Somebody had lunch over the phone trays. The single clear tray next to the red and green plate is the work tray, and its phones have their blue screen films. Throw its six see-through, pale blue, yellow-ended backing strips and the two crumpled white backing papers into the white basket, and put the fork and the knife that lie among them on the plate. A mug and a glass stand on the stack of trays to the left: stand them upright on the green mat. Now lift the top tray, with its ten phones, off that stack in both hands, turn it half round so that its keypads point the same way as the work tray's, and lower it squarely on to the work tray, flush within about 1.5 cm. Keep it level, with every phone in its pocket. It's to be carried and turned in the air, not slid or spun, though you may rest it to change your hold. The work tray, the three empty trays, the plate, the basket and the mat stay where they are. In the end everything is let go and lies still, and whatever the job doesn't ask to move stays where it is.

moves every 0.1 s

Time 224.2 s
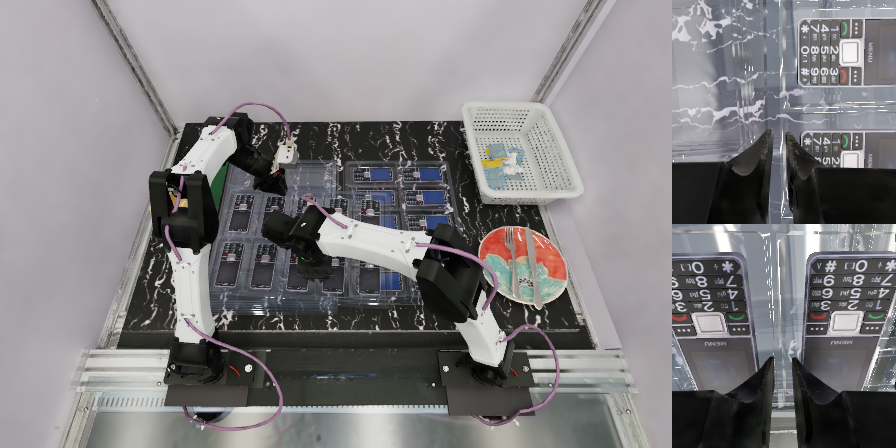C560 R486697329501597526600501494008 L465695391571570496494500400006

R496496500500500502489 L499497502502500500492
R500492500 L500493500502500500500
R499487500501500502500 L500489500503500500500
R499483500501500503500 L500484501504500500500
R499480500501500503497 L500481501504500500496
R499477500501500503497 L499478500504500500496
R500473500 L499475500504500500496
R499470500501500502497 L499471500503500500496
R499469500 L500471499
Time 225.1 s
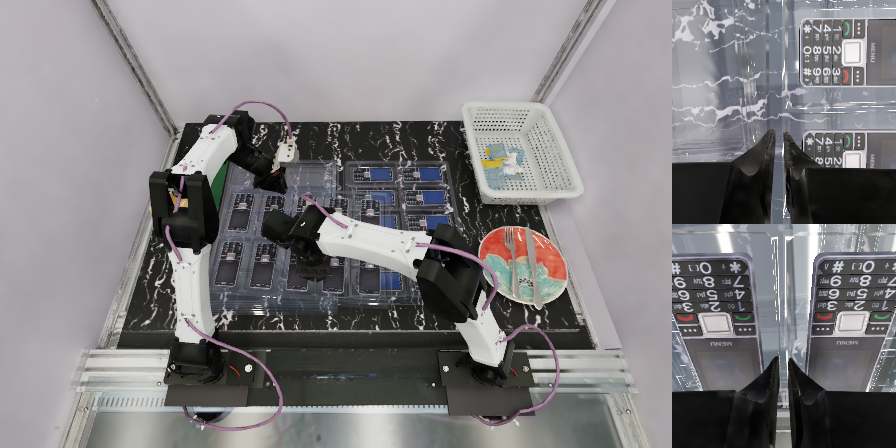C560 R486696329500597526600502494004 L465693392570571496494500400004

R500469500500500501497 L501472498501500499496
R501474499 L501478498
R501477499 L501481498
R501481499 L501485498
R501483499 L502488498
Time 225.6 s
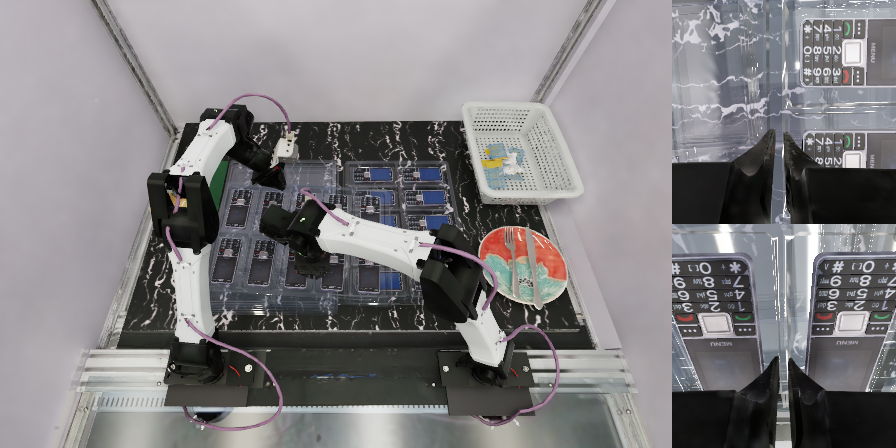C560 R486693329500597526600502494004 L464690392569572496494500400004

R501484499 L502488498
R501485500 L502489499
R501489501 L502490500
R500491502 L501491501
R500494503 L501493502503501499496
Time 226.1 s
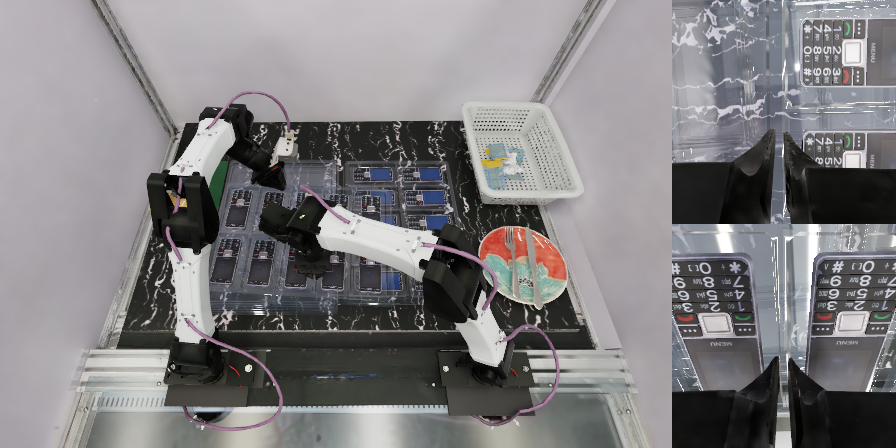C560 R486690328500597524600501494004 L465689391570571495494499400004

R499494503 L501493502503500499496
R499495503 L500493502
R499495503 L500494502
R499496503 L500494502
R499496502 L500495502
R498496501 L500496501
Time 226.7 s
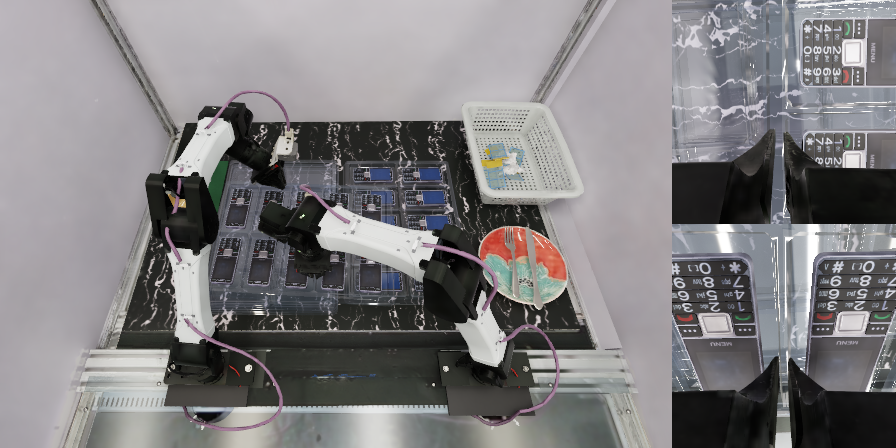C560 R486690329501597526600501494004 L465687391570571496494500400004

R498497500 L500498501
R499497500
R499498499 L500502500
R499499499 L500503499
R499499499 L500503499
R499499499 L500503499
R499499499 L500503499
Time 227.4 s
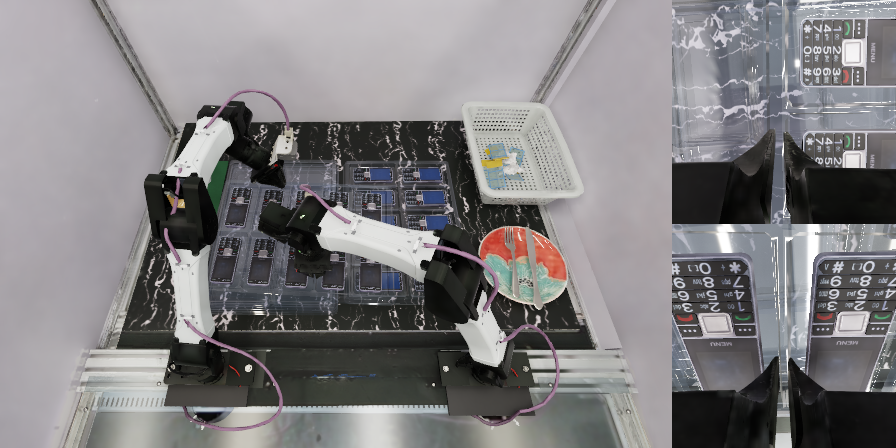C560 R486690329501597526600501494004 L465686391570571496494501400004

L500502500
L500502500
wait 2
R501499500500499500497 L499501500499499500496
R503498501499498499497 L499501499498498500496
R509497503499494499497 L497500498498495500496
R515496505500490499497 L496498498498491500496
R525496511500485499497 L496496498499486500496
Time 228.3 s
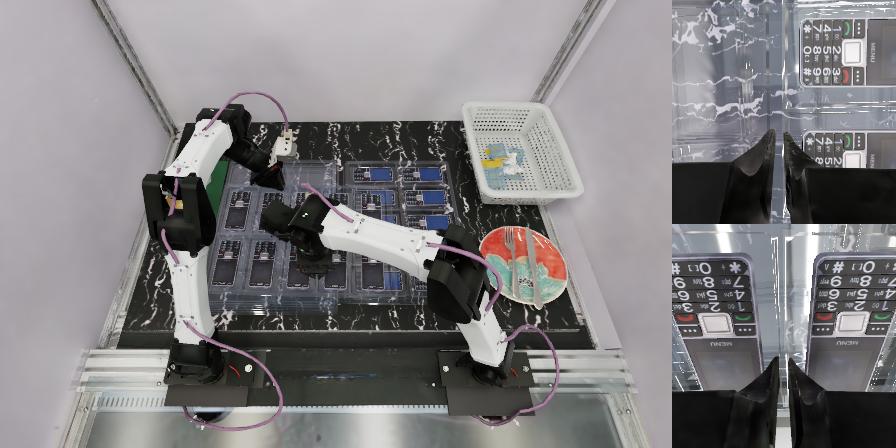C560 R488689328500597524600501498004 L464687389571571497498498400004

R532496516502482499497 L496493499501482500496
R536498521502479499497 L497494500501479500496
R537502525503478500497 L497497502501478501496
R536505529503478500497 L498499503501478501496
R536508530503479500497 L500502503501477502496
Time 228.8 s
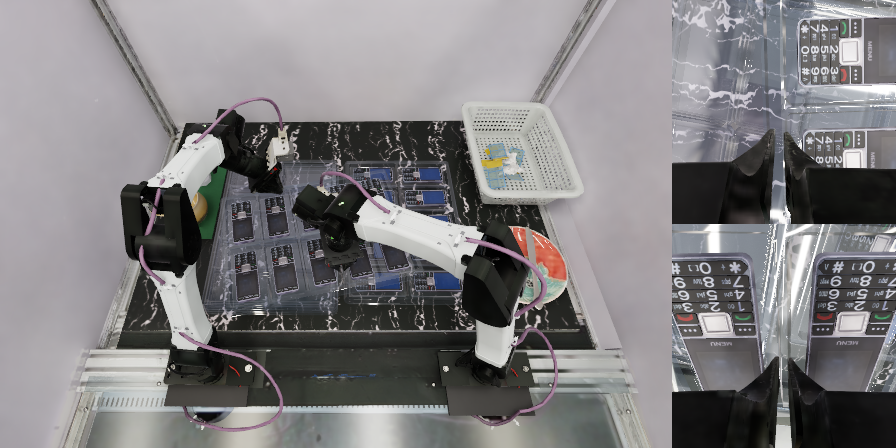C560 R502686332493597522597501523004 L464685385571569513521497402005

R536508530503479500497 L503504502501477502496
R537508531503479500497 L505503501501477503496
R537507532503479500497 L506502501501476503496
R537506533503479500497 L506502501501476503496
R536507534504479500497 L507503499501476502496
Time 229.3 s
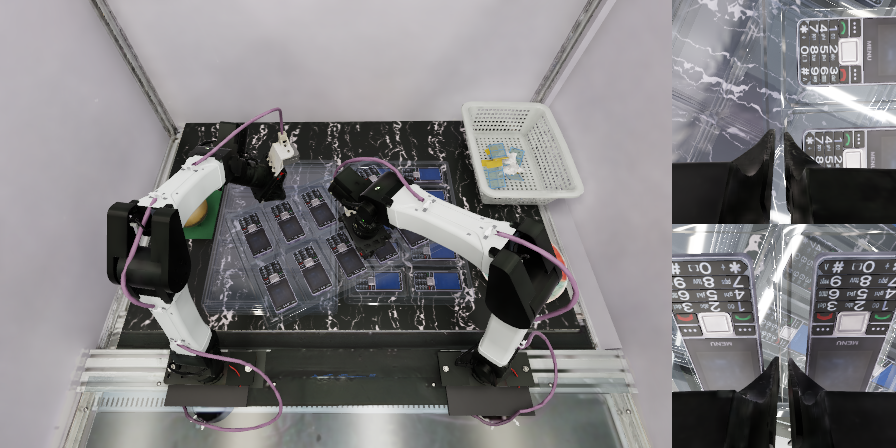C560 R517686340487597519588502547004 L466685381565570530545497411005

R536508535504478500497 L509504499501475503496
R536508536504478500497 L510504497501475502496
R536507537504478500497 L512503497501475502496
R534507537504478500497 L513503496501475503496
R534508537504478500497 L515504495501475503496
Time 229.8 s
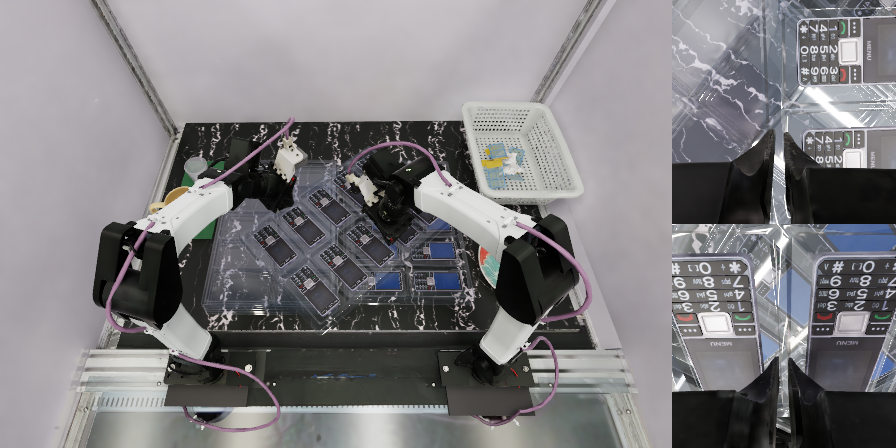C560 R531686349482597516574503568004 L471685377555570545565497424005

R534508537504478500497 L517505493500474502496
R533508537503478500497 L518506491500474502496
R532508537503477500497 L519507491500473502496
R530508540503476501497 L519506491500473502496
R528509543503476501497 L519507491500472502496
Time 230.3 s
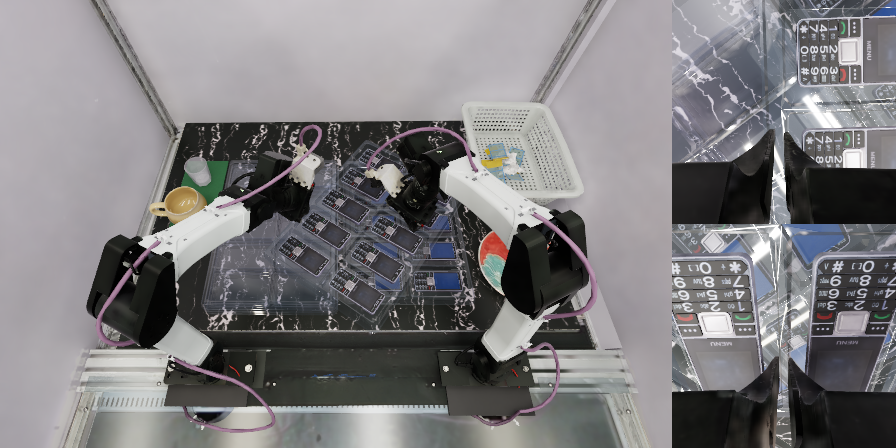C560 R546685357479597512556501583004 L481684371544570557581497441005

R526512544502475501497 L518509490499471503496
R524514543502475501497 L519511488499471503496
R523516542502475501497 L521512487499471503496
R523517541502475501497 L524513487498471503496
R524518541501475502497 L528514488498471503496
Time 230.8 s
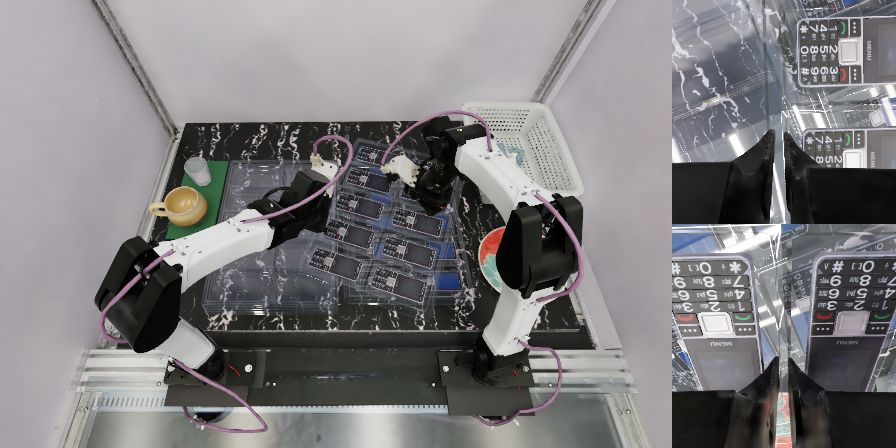C560 R556685367478597508535501594004 L490684365529569566593497462005

R524520541501475502497 L531515489498471503496
R523520541502475502497 L532515488499471503496
R517521536501477503497 L528515489499474503496
R513521533501480503497 L524514491500477503496
R506520526501484504497 L515511495501481503496
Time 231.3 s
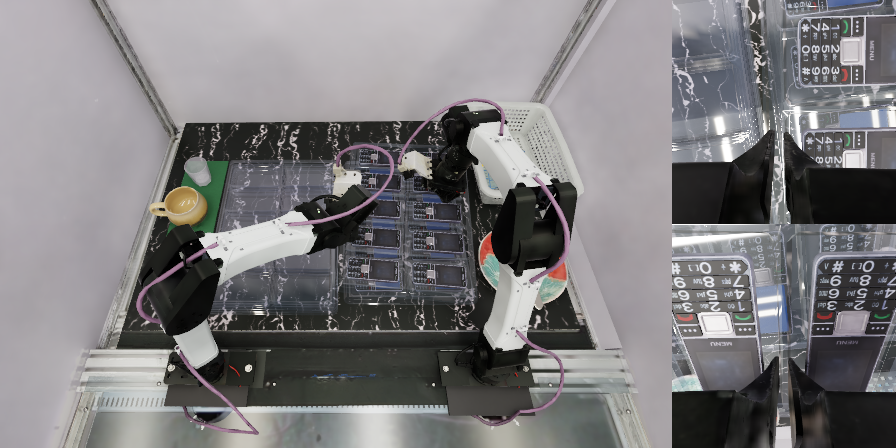C560 R567688378478598502510500600004 L505688359511571569599496488005

R501519521500487504497 L509510497501485503496
R497524516500491504497 L503513500502489504496
R495528514500494505497 L501517502502492504496
R495533511499495505497 L499522503502494505496
R495536510499496505497 L499524504502495505496
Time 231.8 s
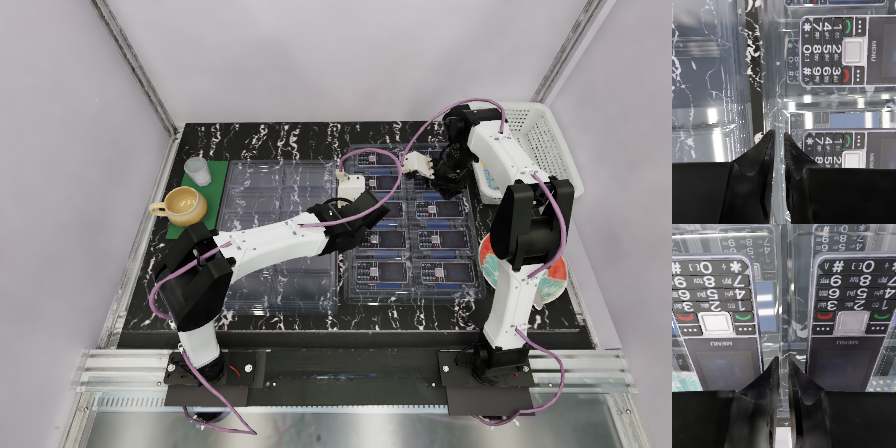C560 R568689380478598502503499600004 L507690358507573568600495495004

R495537509498497504497 L499525504503495505496
R495535509498497504497 L499523504503496505496
R495534509498497504497 L498522504503496505496
R495535508498497504497 L498522503503496505496
R495536508498497504497 L498523503503496505496
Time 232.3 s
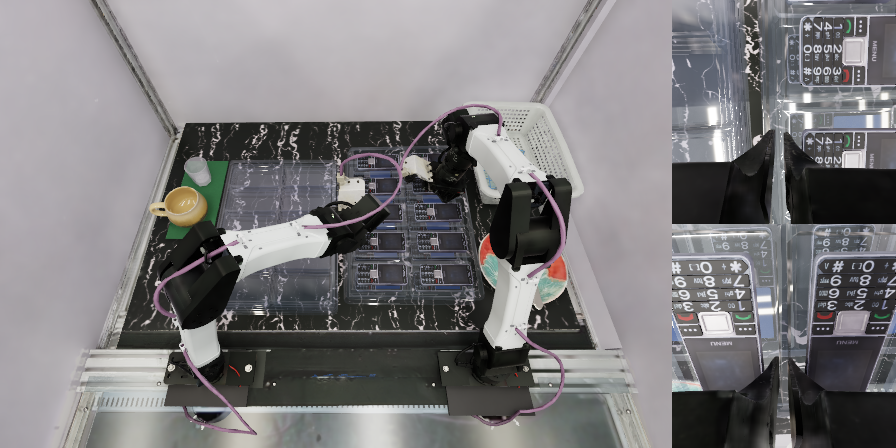C560 R568693381478597502503499600004 L507693358506573568600495496004

R495537508498497504497 L498524503503496505496
R496533508498497504497 L498521503503496505496
R496530507498497504497 L498518503504497505496
R495527507498498504497 L498515503504497505496
R496527506498498504497 L498514503504497505496
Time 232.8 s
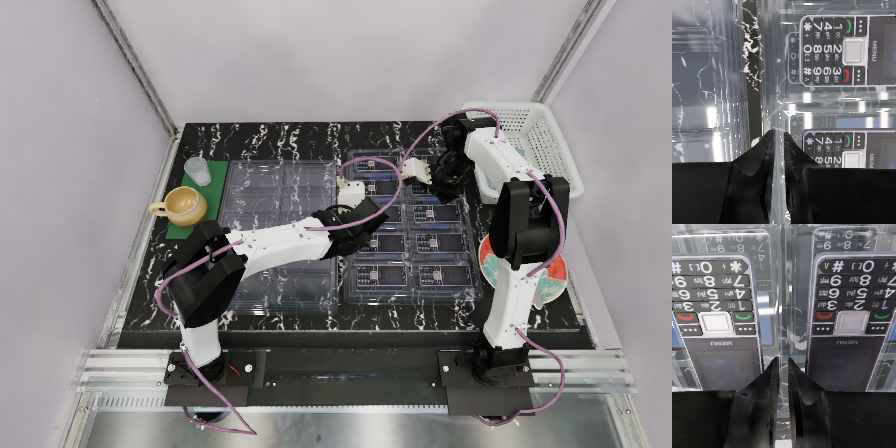C560 R568695381478597502502498600004 L507696358506573568600495496004

R496526506498498504497 L498513503503497505496
R496526506498498504497 L498513502503497505496
R496524505498498504497 L498512502503497504496
R497517502497499503497 L498507501503498504496
R499508499 L499501501503499503496
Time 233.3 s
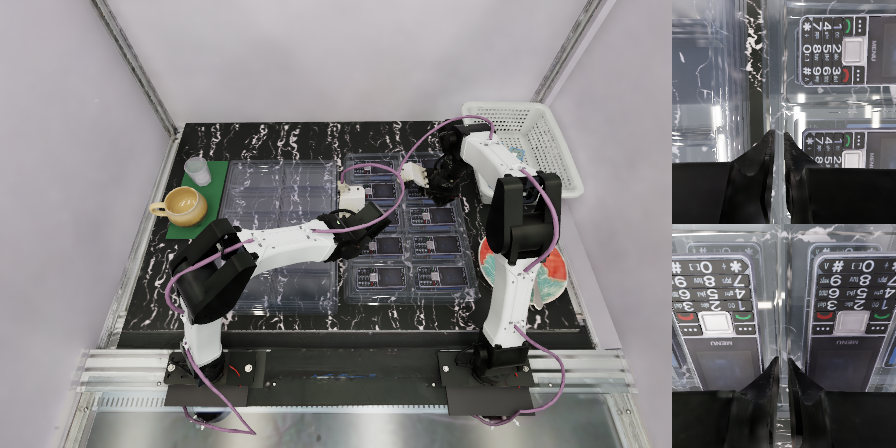C560 R567702383474597501499499600004 L506700358502573569600498499004

R501501498 L500496502503500502496
R502498497 L500495502
R502498496 L500495503
R502498497 L500495502
R502498497 L500496502
